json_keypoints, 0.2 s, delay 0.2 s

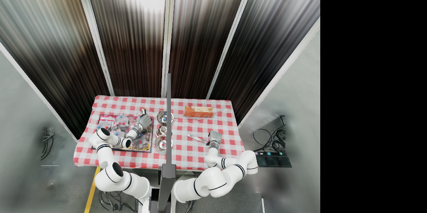R 400 -318 70, 19 44 -88, 96 -29 6, 59, tips -27 89 124, -40 136 139, -35 88 77, -47 85 61, -66 89 51. L 505 168 62, 27 25 -93, 68 -73 0, 103, tips 9 70 137, 21 161 140, 29 86 94, 42 85 73, 60 88 60. Camera -195 20 1352, 56 2 -83, 7 -100 2
{"right": {"points": [377.8, -371.2, 175.2, 362.7, -307.0, 67.5, 438.0, -329.7, 72.2], "thumb": [-26.6, 89.3, 123.7], "index": [-39.6, 135.8, 138.9], "middle": [-34.8, 87.9, 76.9], "ring": [-47.3, 84.8, 61.4], "little": [-66.1, 89.4, 50.6]}, "left": {"points": [472.4, 137.6, 173.5, 547.2, 122.9, 62.3, 463.0, 212.6, 61.8], "thumb": [9.1, 70.2, 137.4], "index": [21.1, 160.5, 140.2], "middle": [28.8, 85.8, 94.3], "ring": [41.7, 85.3, 72.7], "little": [59.6, 88.2, 60.4]}}

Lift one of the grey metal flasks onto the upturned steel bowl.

{"right": {"points": [391.3, -364.6, 152.8, 376.0, -299.4, 46.5, 446.6, -325.3, 46.9]}, "left": {"points": [472.5, 137.6, 173.2, 546.2, 123.7, 61.7, 463.2, 211.9, 61.6]}}
